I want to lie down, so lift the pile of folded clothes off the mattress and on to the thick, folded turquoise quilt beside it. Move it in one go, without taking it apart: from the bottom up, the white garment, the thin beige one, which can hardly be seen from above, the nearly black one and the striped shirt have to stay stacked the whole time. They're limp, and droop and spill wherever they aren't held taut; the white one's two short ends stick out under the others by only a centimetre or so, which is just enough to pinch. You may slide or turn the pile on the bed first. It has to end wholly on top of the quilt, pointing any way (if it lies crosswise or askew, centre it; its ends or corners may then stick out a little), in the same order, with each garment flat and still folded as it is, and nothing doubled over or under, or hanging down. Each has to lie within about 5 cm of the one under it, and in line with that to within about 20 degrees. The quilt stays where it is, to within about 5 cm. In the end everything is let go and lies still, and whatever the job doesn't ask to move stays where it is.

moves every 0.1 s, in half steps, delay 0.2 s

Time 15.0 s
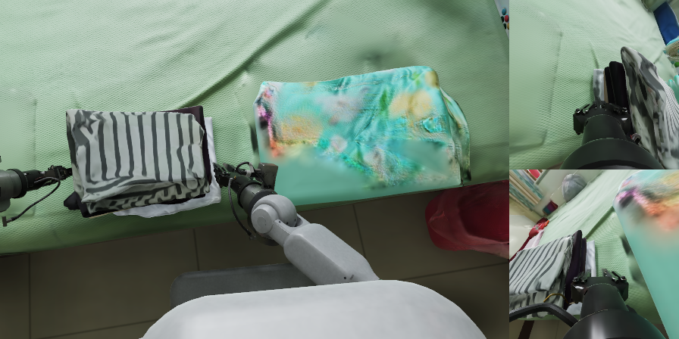C573 R476784337451563560584553513030e574711234 L384784335544579542585448510010e370661238

R493500495
R493500495
R493502495
R491502496
R493502495
R489502497500498500470
R486500496500498500470
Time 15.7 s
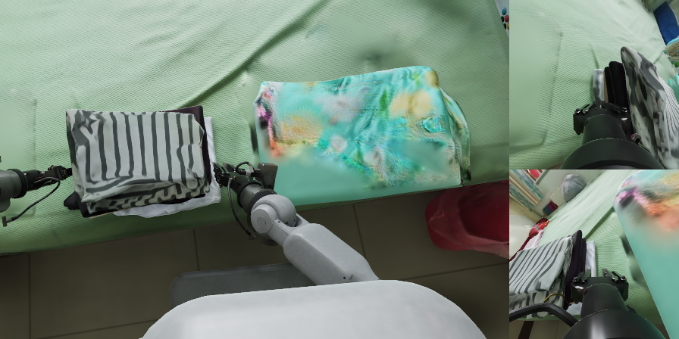C573 R476784337451563560584553513030e574711234 L384784335544579542585448510010e370661238

R494506497499500498480
R503510496499500498491
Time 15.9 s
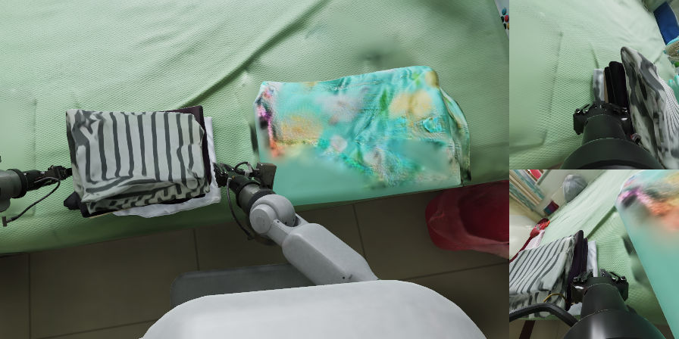C573 R474783337450563560583553514010e573711234 L384784335544579542585448510010e370661238

R503508496499500498491
R503508496499500498491
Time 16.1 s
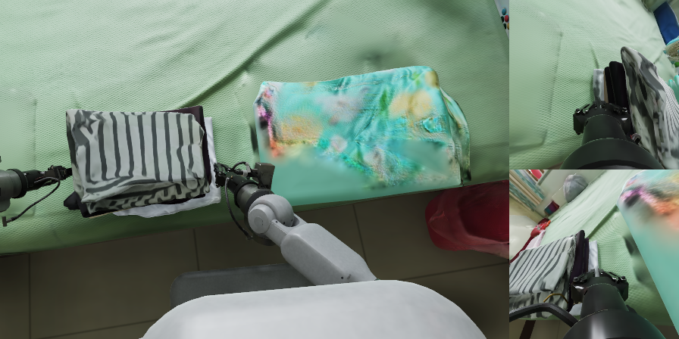C573 R474783337450563560584553513010e573711234 L384784335544579542585448510010e370661238

R501508497
R501510497
R500500500
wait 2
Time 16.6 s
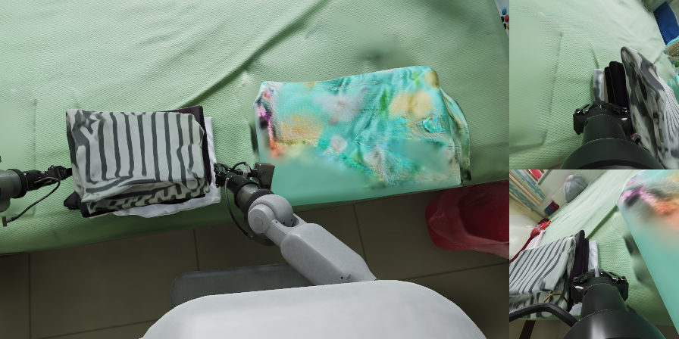C573 R474783337451563560584553513010e573711234 L384784335544579542585448510010e370661238

hold
hold
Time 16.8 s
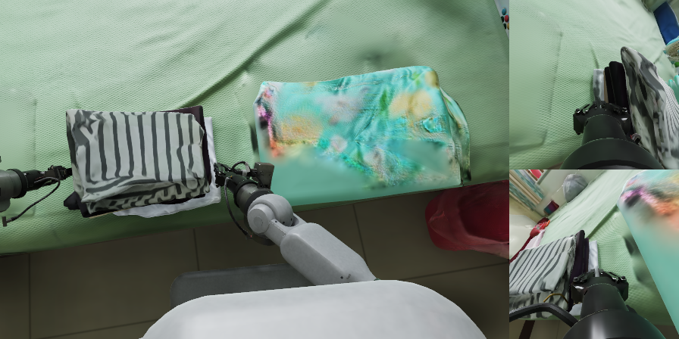C573 R474783337451563560584553513010e573711235 L384784335544579542585448510010e370661238

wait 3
R500492500 L500488500
R500482500 L502478499
R497462499 L503462501
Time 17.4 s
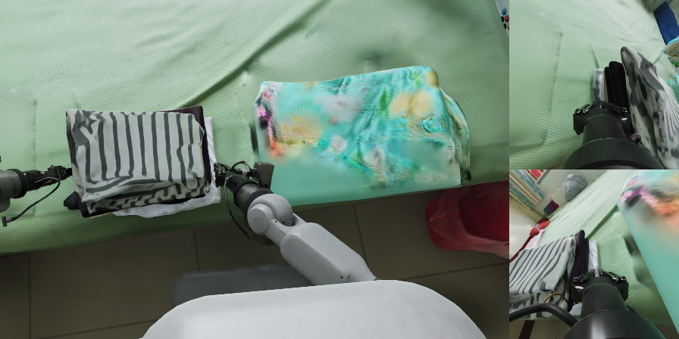C573 R474783337451563560584553513010e573711235 L384784334544580542585448510010e370661238

R496448500 L506452503
R492442502 L510444506
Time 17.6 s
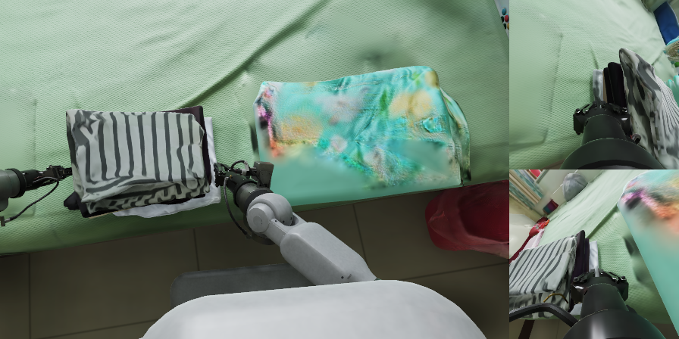C573 R474782337451564559584552513010e573711234 L384782334543580542585448511010e369659237

R490438506 L512440509
R489434509505500504491e515494510 L511436512e484458488
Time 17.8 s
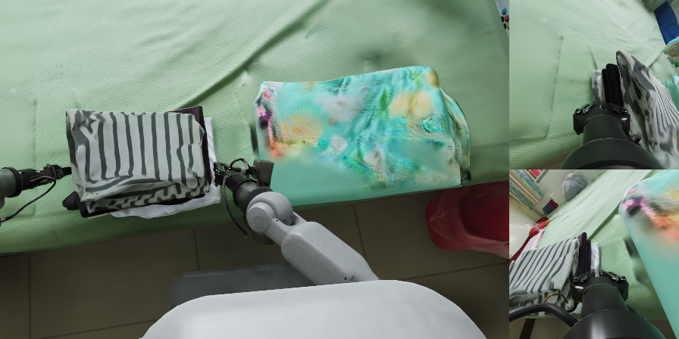C573 R474777335452565559585551513010e574711234 L384778333543581541585449511010e367656234

R491432509505500504491e516494512 L510436513e485456490
R495452512506500503491 L505456513
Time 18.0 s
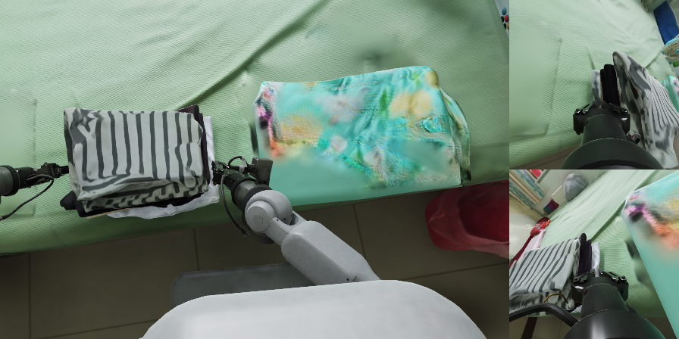C573 R473773335451565558585552513010e574710234 L385774333543581540585449511010e366654233

R497470515506502503491 L496476514
R503482514 L492486511
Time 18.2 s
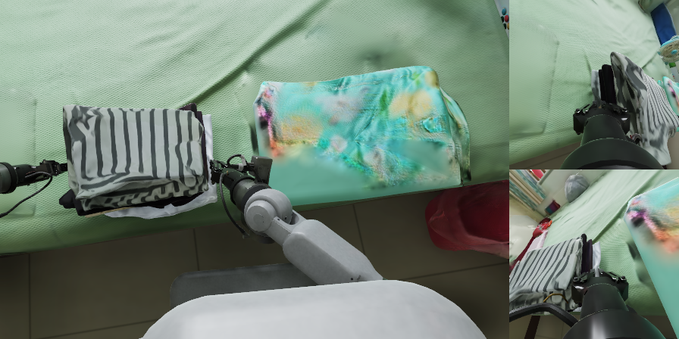C573 R473769335451565558584553513010e575710235 L386769333544580540585448511010e365650232

R503484514 L492488511
R503484514 L492488511
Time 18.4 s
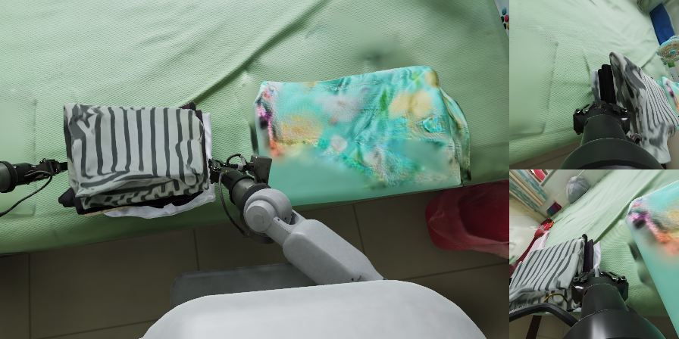C573 R472768335450564558584553513010e576710235 L387769333544580540585448510010e365650232

R503484514 L491488512
R502486512 L491488509
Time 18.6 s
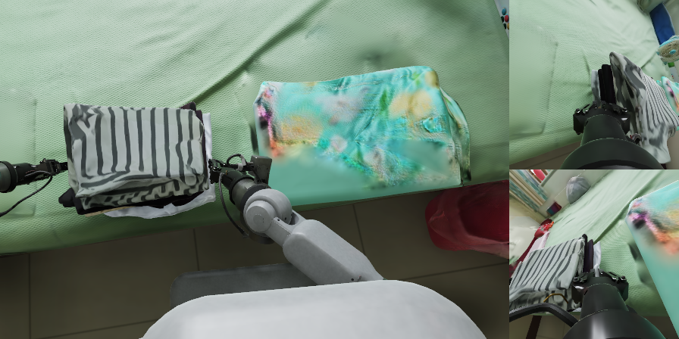C573 R472768335450564559584553513010e576710235 L387769333544580540585448510010e365650232

R503490510 L490490508
R504494507 L491494505
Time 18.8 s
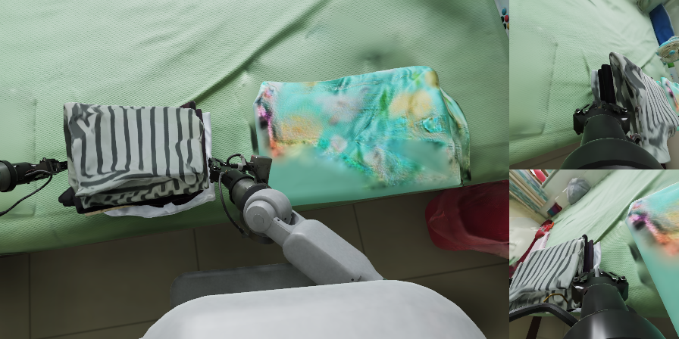C573 R472767335450563559584553513010e576710235 L387768334544580541585448510010e365649232

R504496507 L492496507
R504496507 L492496507
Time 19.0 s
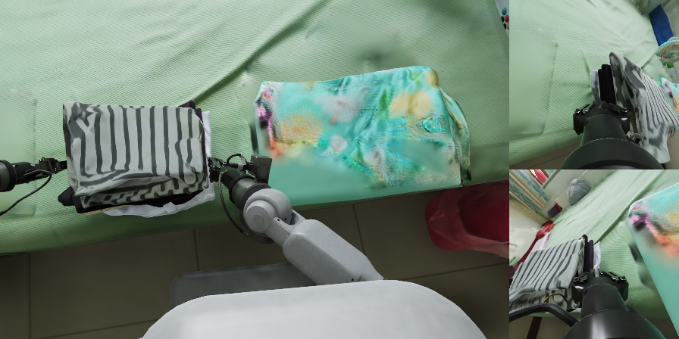C573 R472767335450563560584553513010e576710235 L387768334545580541584447510010e364649232

R504496507 L491496505
R504496507 L493496504
R504496507 L494496506
R504496507 L494496506
R514480508 L501480506
R521462509 L509462509
R534436511 L525434511
R543420511 L532418512
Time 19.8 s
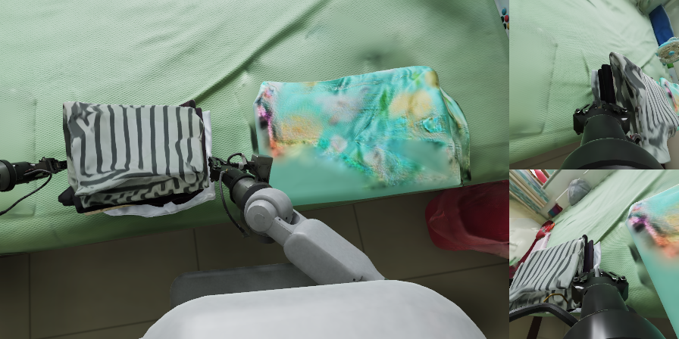C573 R474764336450563560584553514010e577709235 L388765334544580541584447511010e364648231

R548412512 L537410514
R546412513 L537410514
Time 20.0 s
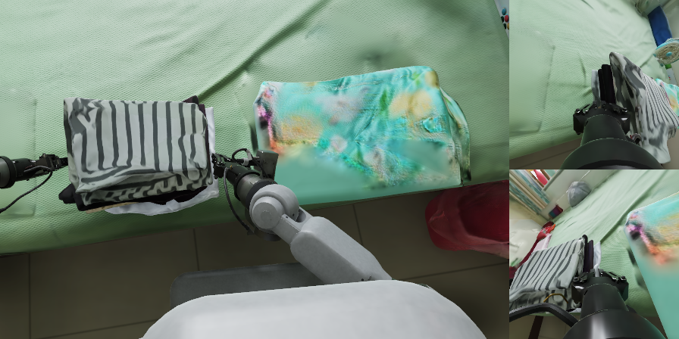C573 R477757336450563559584553513010e580708235 L392758334544580541584447511010e363644228

R548414512 L539412513
R551414513e551472522 L542414513
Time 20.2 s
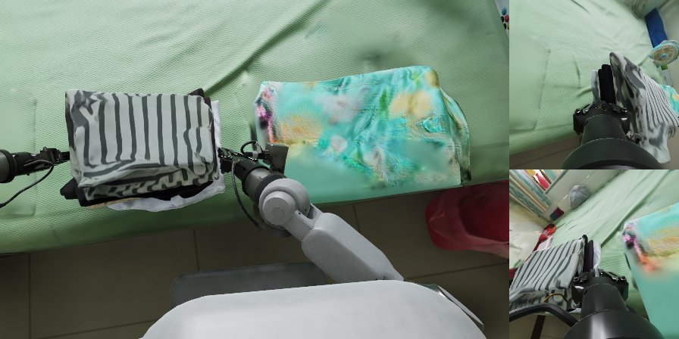C573 R481748337450563559584553513010e583707235 L396749335544580541584447511010e362641226

R558420514e563462527 L549420514
R563424515 L555426513
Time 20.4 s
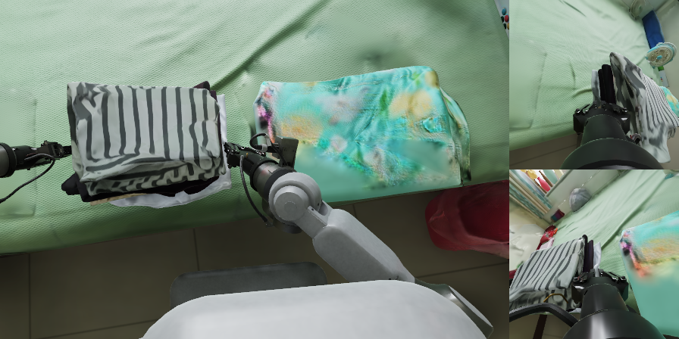C573 R485742337450563559583554513010e587705235 L400743336545580541584447511010e361638224

R568438515 L557442512
R569450517e566452511 L560454513
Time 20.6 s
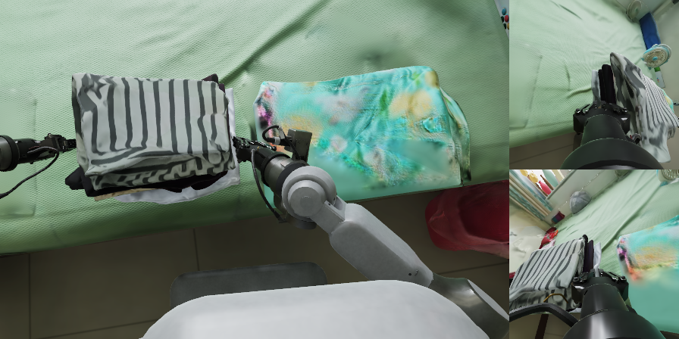C573 R490735338450563559583554513009e593702238 L405736337544580541584447511010e361634224

R562464513e568446515 L553466509
R569472517 L559470515
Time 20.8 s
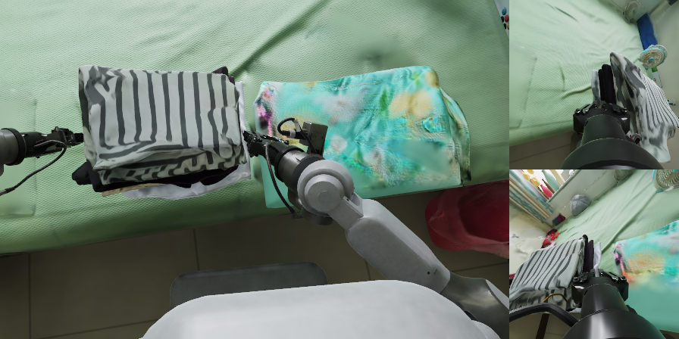C573 R498729339449563559583554513009e600697238 L413730337544580541584447511010e361632224

R573476516 L564476517
R578484516 L569478517
